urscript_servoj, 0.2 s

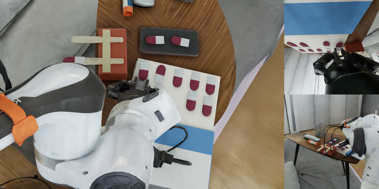R joints 109 -13 -157 -118 53 149 -83, 495 -473 23, 67 -4 -74, 13 99 6, 25. Camera 299 -480 629, 27 0 -96, 10 -99 3
servoj([1.8971, -0.2222, -2.7354, -2.0647, 0.9278, 2.6087, -1.4491])
rq_move(184)

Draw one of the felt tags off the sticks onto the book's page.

servoj([1.8875, -0.2508, -2.7208, -2.0477, 0.8934, 2.6162, -1.4423])
rq_move(255)
